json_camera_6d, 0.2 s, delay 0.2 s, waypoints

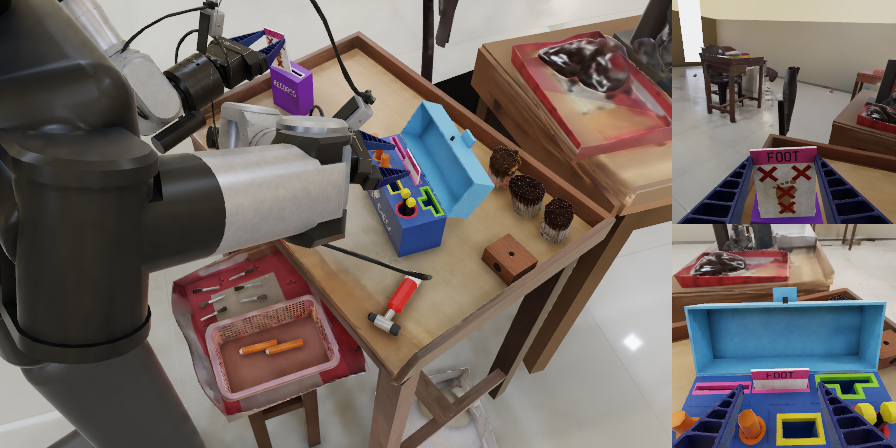R 106 -111 1009, 89 -3 45, 32 75 -59, 64. L -125 -357 1129, 66 -62 43, 74 44 -51, 55. Camera 853, 0 -62 -79
{"right": {"position": [0.106, -0.111, 1.009], "rotation": [0.316, -0.666, -0.676, 0.316, 0.746, -0.586], "gripper": 0.064}, "left": {"position": [-0.125, -0.357, 1.129], "rotation": [-0.123, -0.654, -0.747, 0.744, 0.437, -0.505], "gripper": 0.055}}

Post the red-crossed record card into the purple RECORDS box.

{"right": {"position": [0.106, -0.111, 1.009], "rotation": [0.310, -0.667, -0.677, 0.315, 0.744, -0.589], "gripper": 0.064}, "left": {"position": [-0.114, -0.359, 1.137], "rotation": [-0.134, -0.654, -0.745, 0.745, 0.430, -0.511], "gripper": 0.014}}
